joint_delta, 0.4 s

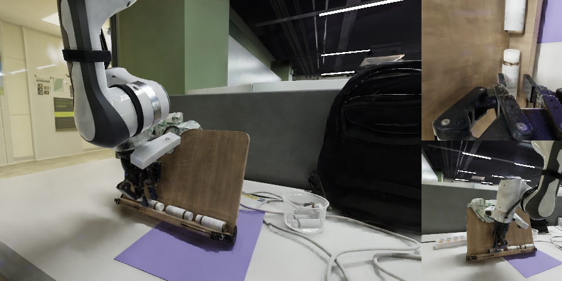R joints -9 24 9 -137 -85 176 -3, 504 80 61, 32 -3 -95, -95 6 -32, 31. Camera 85 -328 298, 88 45 -12, 46 -89 2

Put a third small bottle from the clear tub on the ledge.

R500495501496505499501501
